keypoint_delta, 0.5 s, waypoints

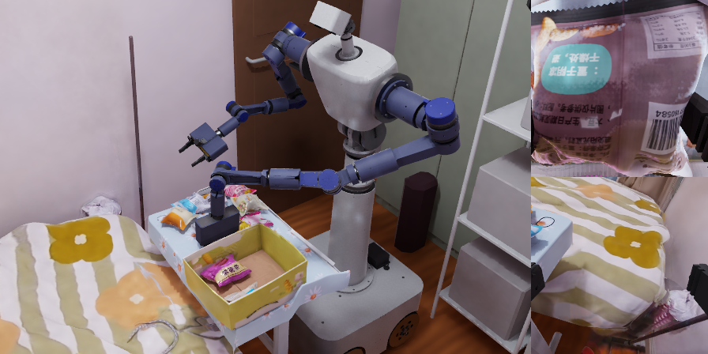R -312 1190 1882, -77 37 -52, -62 -28 73, 82. L -165 1276 1434, -5 100 7, 82 0 58, 65. Camera 1315, 0 56 83, 100 0 0

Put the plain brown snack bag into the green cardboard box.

R500500500500500500500500500 L500458503496500498503500503
